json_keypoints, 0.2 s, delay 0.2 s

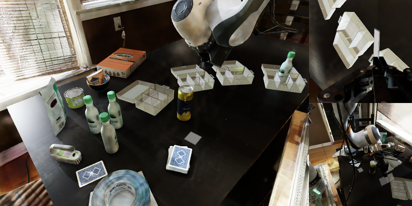R 440 -236 196, -10 -71 -70, 12 69 -71, 5. Camera 195 495 546, 49 -63 -60, -80 -60 -3
{"arm": {"points": [451.0, -151.5, 280.1, 438.0, -244.6, 204.6, 441.1, -227.6, 187.1]}}

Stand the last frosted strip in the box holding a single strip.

{"arm": {"points": [440.9, -230.0, 300.3, 425.3, -305.4, 207.7, 428.7, -289.2, 196.1]}}
